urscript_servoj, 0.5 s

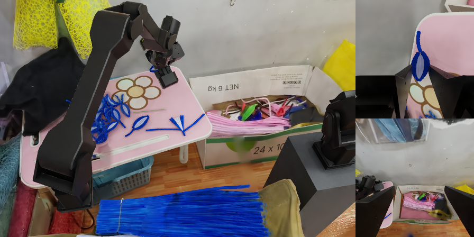R joints 1 70 74 -44 0 0, 353 -270 476, 77 1 -64, 2 -100 0, 86. L joints -28 155 102 -7 -21 47, 534 60 64, 59 9 -80, -75 -32 -58, 24. Camera -276 112 712, 64 -10 -76, -17 -99 -1
servoj([0.0093, 1.2174, 1.2972, -0.7735, -0.0029, -0.0029]) # right
rq_move(0) # right
servoj([-0.4912, 2.7001, 1.7888, -0.1279, -0.3731, 0.8254]) # left
rq_move(182) # left

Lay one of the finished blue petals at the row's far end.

servoj([-0.4956, 2.8826, 1.9838, -0.0999, -0.4059, 1.0507]) # left
rq_move(222) # left
